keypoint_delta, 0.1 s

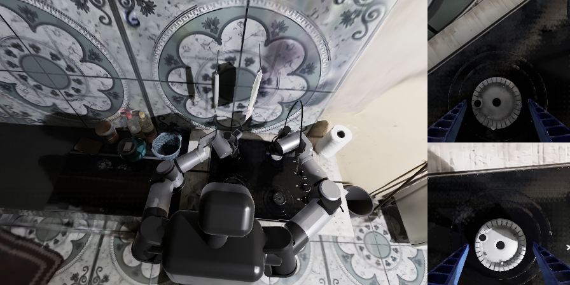R 373 1130 593, 5 94 34, 99 -1 -14, 85. L 123 1133 616, 34 86 37, 74 0 -67, 86. Camera 1267, 1 86 51, 100 -1 0

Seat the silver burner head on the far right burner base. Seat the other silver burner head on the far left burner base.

R500482500495500500504500499 L500482500504499496497499503
